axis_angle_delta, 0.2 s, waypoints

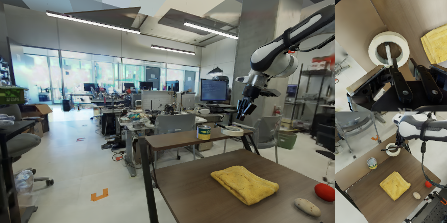R 762 -107 226, 16 19 -97, -89 45 -6, 29. Camera 267 526 368, 90 -39 -17, -39 -92 3

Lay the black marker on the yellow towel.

position: 2.5 -0.8 -1.9; rotation: 0.31 -0.51 0.81 2.7; gripper: 2.9
